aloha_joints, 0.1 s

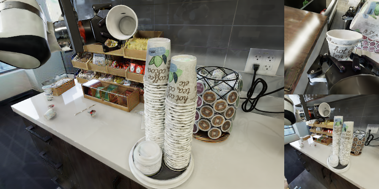R joints -13 -19 5 -131 -127 137 31, 612 -179 452, 75 -66 10, -6 -22 -97, 72. Camera 187 -541 495, 70 53 -48, 58 -81 -4
[-0.235, -0.323, 0.094, -2.290, -2.211, 2.391, 0.543, 0.82]

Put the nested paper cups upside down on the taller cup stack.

[-0.236, -0.285, 0.085, -2.256, -2.224, 2.384, 0.565, 0.82]
